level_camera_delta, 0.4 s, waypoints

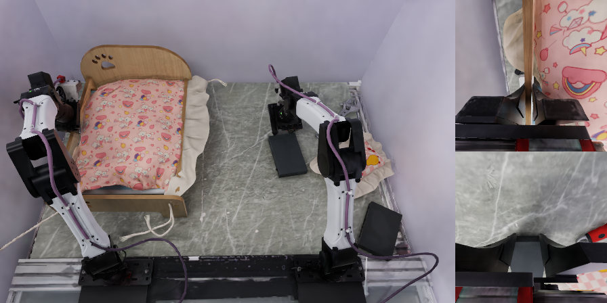R 226 940 663, -5 91 40, 99 -2 17, 54. L -475 865 602, -1 89 45, 100 1 2, 12. Camera 969, 2 86 52, 100 -3 0

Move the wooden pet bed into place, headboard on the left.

R511505427497497501499 L548486499501502498488
